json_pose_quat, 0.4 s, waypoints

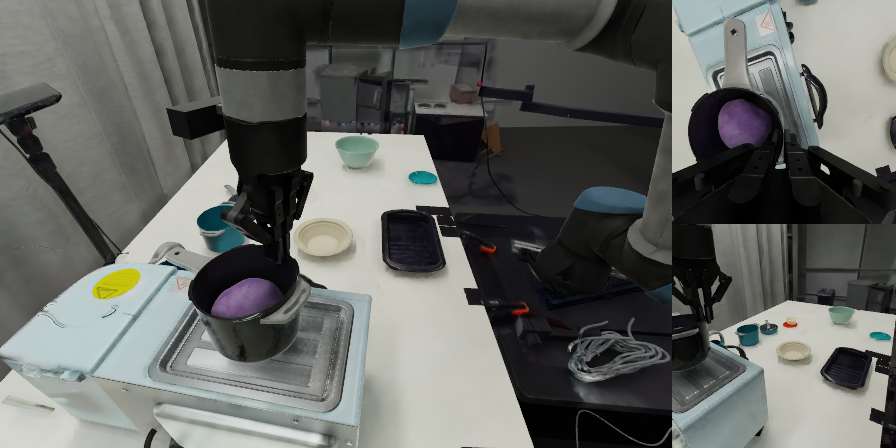R 649 281 318, 3 6 -100, -47 -88 -7, 5. Camera 575 564 564, 1 -80 -60, -100 -1 0
{"arm": {"position": [0.649, 0.281, 0.318], "rotation": [0.033, -0.969, 0.245, -0.008], "gripper": 0.005}}

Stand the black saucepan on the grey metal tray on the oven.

{"arm": {"position": [0.648, 0.280, 0.289], "rotation": [0.034, -0.969, 0.245, -0.010], "gripper": 0.000}}
